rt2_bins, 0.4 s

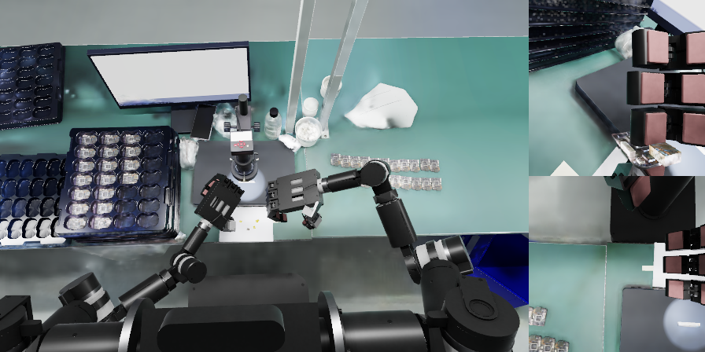R 368 -186 217, -78 30 -54, 62 45 -65, 71, tips -29 89 164, -14 164 189, -20 188 165, -18 207 137. L 498 78 50, 21 -61 -76, -98 -18 -13, 0, tips -14 -101 156, -23 -89 112, -30 -107 89, -29 -126 64. Camera 60 -48 1466, 34 -2 -94, -4 -100 1

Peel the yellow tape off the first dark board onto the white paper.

0 128 128 128 128 128 128 100 128 128 128 128 128 128 128 128 128 128 128 128 132 129 126 121 132 134 255 128 128 128 128 128 128 128 128 128 128 128 128
